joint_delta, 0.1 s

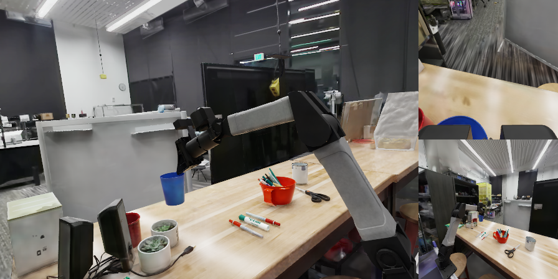R joints 9 118 106 -15 -8 -1, 581 113 180, 85 27 -46, 28 -96 -5, 3. Camera -85 522 381, 77 -63 -12, -64 -76 -7

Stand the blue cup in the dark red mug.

R545481506497513506497
